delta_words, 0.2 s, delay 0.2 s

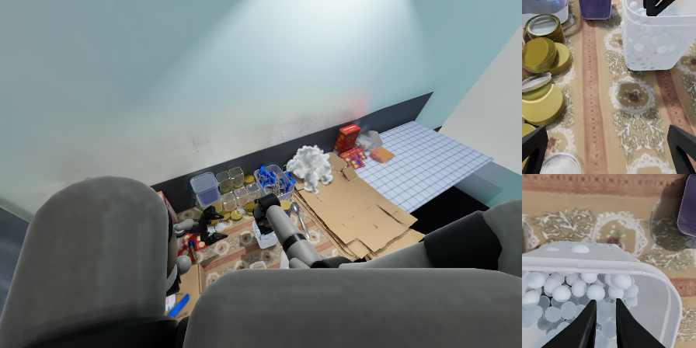R 31 729 380, 3 99 17, 91 -9 41, 14. L -167 714 383, 81 52 27, 31 0 -95, 89. Base. Camera 804, -1 72 69, 100 1 0

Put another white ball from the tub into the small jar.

R right 1 up 1 away 2 tipaway 0 close 12 L open 1 B500500500
